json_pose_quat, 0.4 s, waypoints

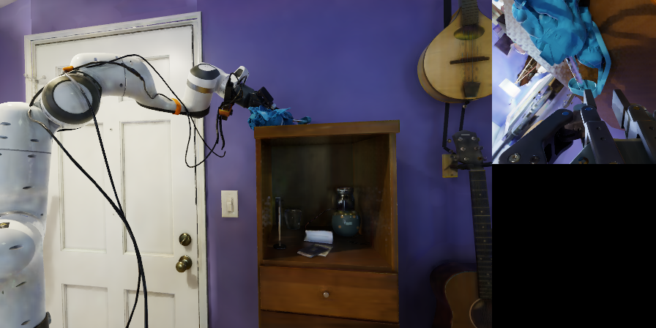R 616 -351 68, 27 -80 -54, 55 58 -59, 24. Camera -155 -722 -97, 84 55 -1, 55 -84 -2
{"arm": {"position": [0.616, -0.351, 0.068], "rotation": [0.256, 0.203, 0.853, -0.408], "gripper": 0.024}}

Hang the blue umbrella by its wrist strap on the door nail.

{"arm": {"position": [0.641, -0.397, 0.029], "rotation": [0.258, 0.195, 0.856, -0.404], "gripper": 0.023}}
